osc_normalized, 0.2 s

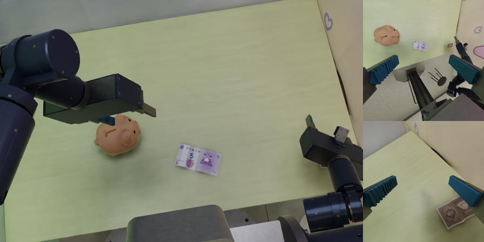R 300 -426 97, 71 -21 -67, -47 -86 -22, 92. L 330 58 355, -4 -45 -89, -9 -89 45, 92. Camera 70 -3 1178, 27 -5 -96, -16 -99 0

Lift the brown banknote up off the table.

[-0.079, -0.054, 0.022, 0.016, 0.067, -0.148, -0.99, 0.000, 0.000, 0.000, 0.000, 0.000, 0.000, -0.99]
